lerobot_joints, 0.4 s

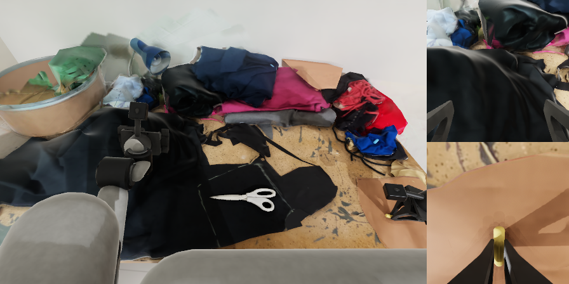R joints -2 87 -28 -85 9 -12 -50, 344 -491 19, 6 25 -97, 96 -28 -1, 9. L joints 23 21 10 -142 13 48 -3, 536 249 192, 92 -2 -40, -5 -100 -6, 89. Torso joints 705. Base. Camera 67 59 633, 69 0 -72, 0 -100 0
{"right_j1.pos": -2.4, "right_j2.pos": 86.6, "right_j3.pos": -27.6, "right_j4.pos": -85.2, "right_j5.pos": 8.7, "right_j6.pos": -12.3, "right_j7.pos": -49.6, "right_grip.pos": 10, "left_j1.pos": 23.3, "left_j2.pos": 20.8, "left_j3.pos": 10.1, "left_j4.pos": -142.5, "left_j5.pos": 13.4, "left_j6.pos": 48.1, "left_j7.pos": -2.7, "left_grip.pos": 99, "t1.pos": 704.6, "forward.pos": 0.0, "left.pos": 0.0, "turn_left.pos": 0.0}

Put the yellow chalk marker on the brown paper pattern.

{"right_j1.pos": -2.3, "right_j2.pos": 86.5, "right_j3.pos": -27.6, "right_j4.pos": -85.1, "right_j5.pos": 8.6, "right_j6.pos": -12.3, "right_j7.pos": -49.6, "right_grip.pos": 33, "left_j1.pos": 23.3, "left_j2.pos": 20.8, "left_j3.pos": 10.1, "left_j4.pos": -142.5, "left_j5.pos": 13.4, "left_j6.pos": 48.1, "left_j7.pos": -2.7, "left_grip.pos": 99, "t1.pos": 704.6, "forward.pos": 0.0, "left.pos": 0.0, "turn_left.pos": 0.0}
